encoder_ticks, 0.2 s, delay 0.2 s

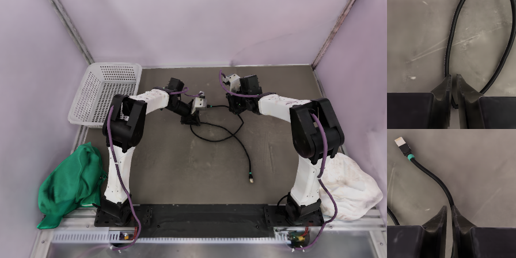R joints 19 113 71 -4 -10 -11, 452 -122 48, 56 39 -73, 56 -83 -1, 6. L joints -22 130 90 -32 51 64, 394 26 21, -11 -80 -59, -99 10 5, 6. Camera -112 20 855, 49 3 -87, 0 -100 -3
2266,3339,2857,1998,1933,1921,6,1797,3529,3076,1689,2634,2773,6

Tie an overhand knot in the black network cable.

2267,3338,2856,2002,1931,1919,0,1797,3521,3077,1705,2635,2767,0
